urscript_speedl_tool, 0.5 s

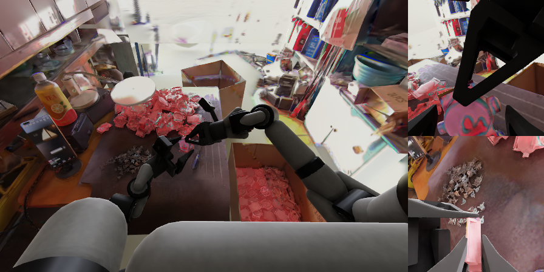R -46 440 408, -86 49 12, 45 63 63, 11. L -60 454 392, 69 2 72, 70 23 -68, 61. Base. Camera 928, 1 72 69, 100 -1 0

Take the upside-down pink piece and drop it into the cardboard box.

speedl(in_tool([-0.006, 0.040, -0.063, -0.15, 0.01, -0.01]), a=5) # right
rq_move(255) # right
speedl(in_tool([-0.016, -0.060, -0.078, 0.17, -0.14, -0.11]), a=5) # left
rq_move(175) # left
set_base([0.000, 0.000, 0.000])
